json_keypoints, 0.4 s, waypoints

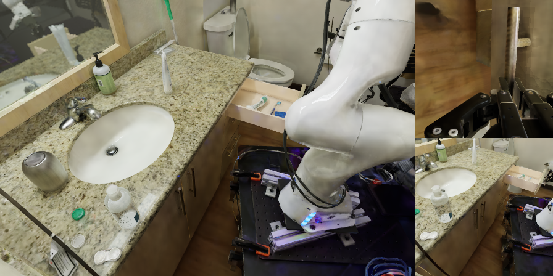R 490 -132 -80, 20 51 -84, 32 77 55, 12. Camera -356 276 608, 68 4 -73, 6 -100 0
{"arm": {"points": [466.1, -193.9, 20.5, 484.3, -144.7, -88.7, 494.8, -119.7, -70.8]}}

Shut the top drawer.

{"arm": {"points": [493.6, -135.9, 7.7, 522.7, -66.9, -86.7, 528.4, -53.3, -72.8]}}
